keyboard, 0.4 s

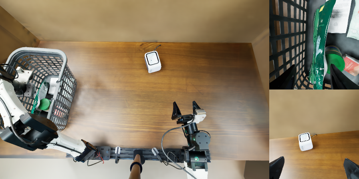R 240 705 183, -10 3 99, 98 18 9, 102. L -554 699 247, -22 96 16, 97 23 -3, 52. Camera 898, -1 94 35, 100 1 0

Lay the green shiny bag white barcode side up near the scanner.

L> f5 w1 k1 l1 x1
